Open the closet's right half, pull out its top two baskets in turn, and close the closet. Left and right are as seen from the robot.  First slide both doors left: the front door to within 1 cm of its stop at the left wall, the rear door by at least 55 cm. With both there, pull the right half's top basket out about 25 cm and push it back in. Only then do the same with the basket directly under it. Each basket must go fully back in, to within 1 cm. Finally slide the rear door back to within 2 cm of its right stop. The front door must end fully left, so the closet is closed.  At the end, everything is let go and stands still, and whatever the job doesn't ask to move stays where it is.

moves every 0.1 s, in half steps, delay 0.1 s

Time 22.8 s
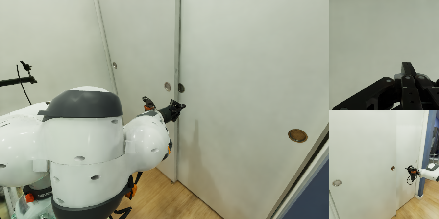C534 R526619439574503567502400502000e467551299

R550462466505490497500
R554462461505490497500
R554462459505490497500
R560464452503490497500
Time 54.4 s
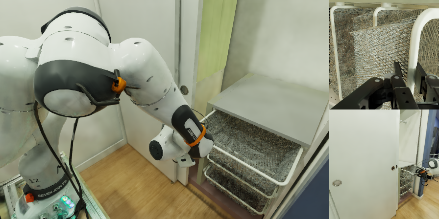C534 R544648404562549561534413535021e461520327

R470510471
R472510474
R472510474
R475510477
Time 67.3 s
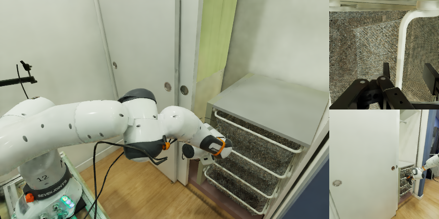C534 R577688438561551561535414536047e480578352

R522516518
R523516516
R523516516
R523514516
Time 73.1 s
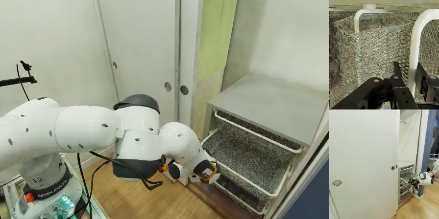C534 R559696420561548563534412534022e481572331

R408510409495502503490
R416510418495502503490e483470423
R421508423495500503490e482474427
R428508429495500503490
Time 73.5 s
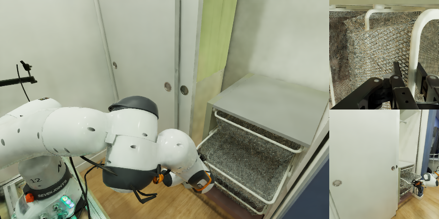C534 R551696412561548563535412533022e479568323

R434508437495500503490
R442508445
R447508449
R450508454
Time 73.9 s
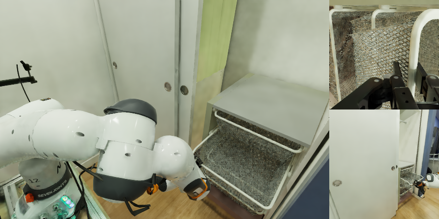C534 R546696407561548563535412533022e478567318

R452508454e485490457
R454508457e485492457
R456508457
R457508460
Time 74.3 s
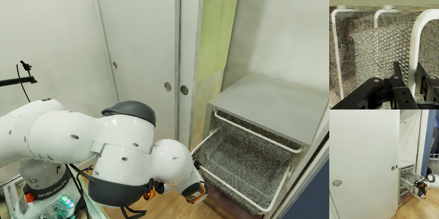C534 R544696404561549563535413534022e477566315

R458508462
R462508465
R465508468
R468508471
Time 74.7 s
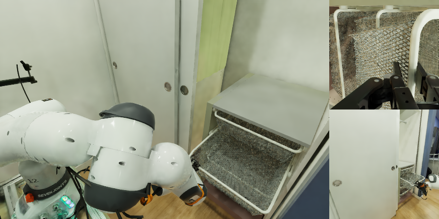C534 R542696403561549563535413534022e476566313

R470508471
R470508471
R470508473
R470508473
R470508473
R470508473
R470508471
R470508471
R470508473
R470508473
R500500500500500500490
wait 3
R503500503
R505500505
R515500514
R523500523
R534500534
R544500545
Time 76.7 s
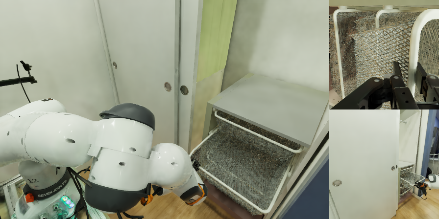C534 R543696404561549563535413534022e477567314

R557498557
R565498565
R574498573
R578498579
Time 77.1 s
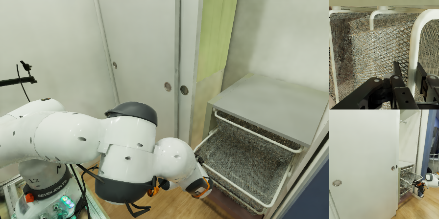C534 R550696410560549564535413534022e479569319

R565498565
R567498566
R569498568
R556498554
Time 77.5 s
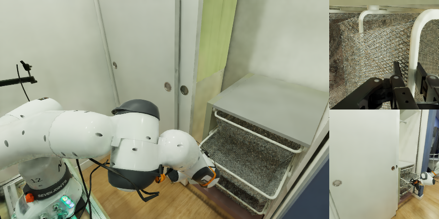C534 R560696420560549564535413534022e481574329

R559496557
R563496560
R564496563
R567496566
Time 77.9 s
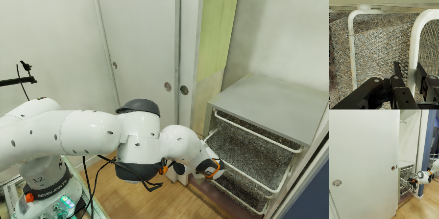C534 R567696427560549563535413534022e481578337

R564496563
R561496560e490538584
R554496554e489534582
R551496549
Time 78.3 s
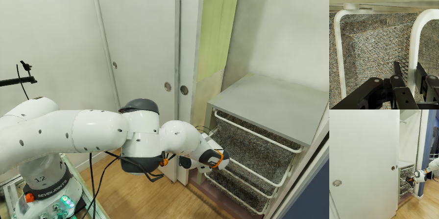C534 R574696434560549563535413534022e480583346

R544496543
R541496540
R536496534
R531496531e485520558
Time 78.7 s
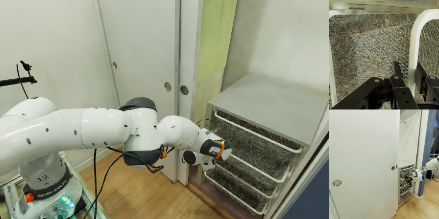C534 R578696439560549563536413534022e479586353

R526496526e486516552
R523496523
R520496520
R518496517
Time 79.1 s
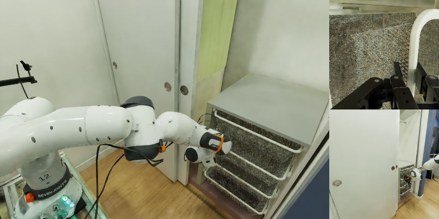C534 R581695441560549563536413534022e478588359

R517496515
R517496515
R517496515
R517496515
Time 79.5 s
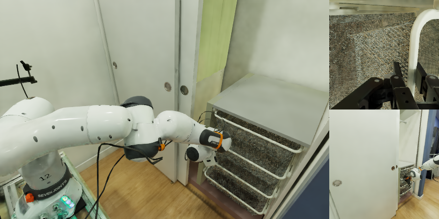C534 R582695443560549563536413534022e477590361

R517496515
R517496515
R517496515
R517496515
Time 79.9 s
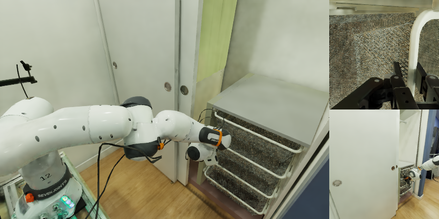C534 R583695444560549563536413534022e476591364

R513496512
R513496512
R513496512
R513496512
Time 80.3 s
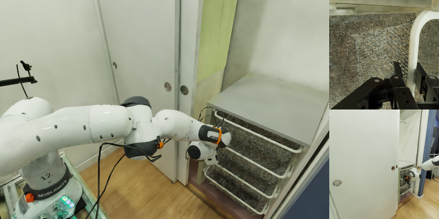C534 R584695444559550563537414535022e475592365

R513496512
R513496512
R513496512
R513496512
R513496512
R513496512
R513496512
R513496512
R513496512
R510494509502500494526
R508494508502500494526
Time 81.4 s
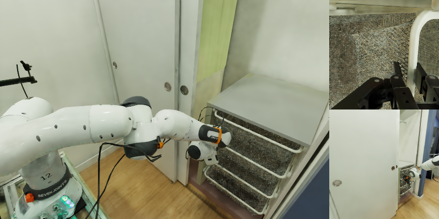C534 R584695444559551563537414535022e475592365

R507490506502500494526
R503488505501500496517
R498486506501500496508
R495482503
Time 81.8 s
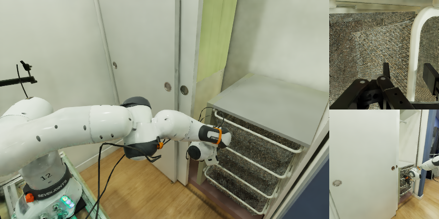C534 R584696444560550562537414534047e475592364

R491476495
R484470492
R474460483
R464450480
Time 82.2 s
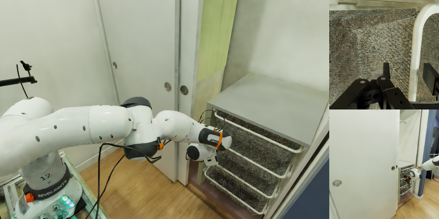C534 R584696441561550561537414534047e476590362

R453440473503494497500
R444434469503494497500
R436426468503494497500
R428422468503494497500
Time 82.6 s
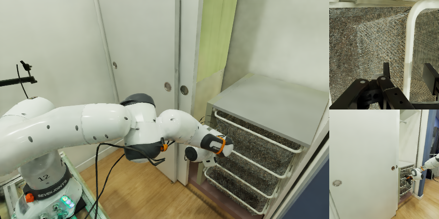C534 R581691438562549561536413533047e479583355

R418412472506494493500
R410406474506496491500
R393386484510496486500
R378370490513498483500
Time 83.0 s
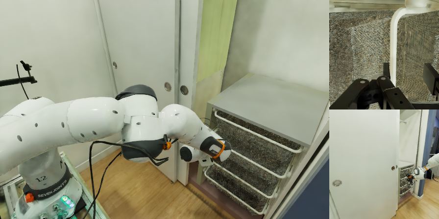C534 R573681435563544564533410529047e481569344

R397394491510498486500e483384425
R390390492510498484500e476386425
R388382493511500480500
R376372500514502477500
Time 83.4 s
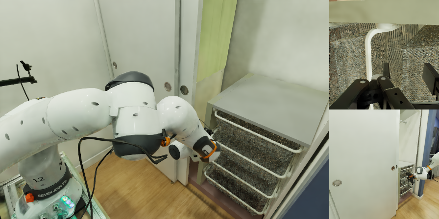C534 R562666437565534568526406522047e479556335

R398402494507502483500
R394400495507502483500
R390394500507504483500e462416455
R380380509510504480500e461418452
